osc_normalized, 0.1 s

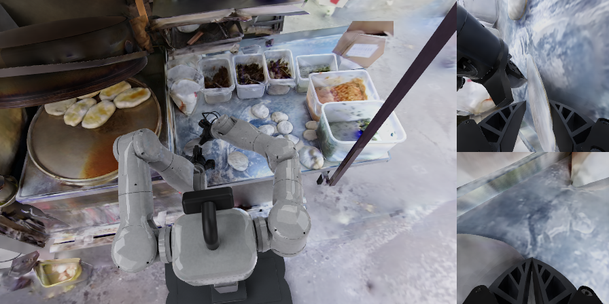R 603 36 13, 41 50 -77, 78 -63 1, 0. L 493 53 55, 86 -8 -51, -51 5 -86, 33. Camera -176 -39 1180, 50 -3 -87, -11 -99 -3

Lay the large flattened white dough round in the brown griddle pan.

[0.000, 0.000, 0.000, 0.000, 0.000, 0.000, 1.00, 0.015, 0.002, 0.033, -0.006, -0.066, 0.001, 0.53]
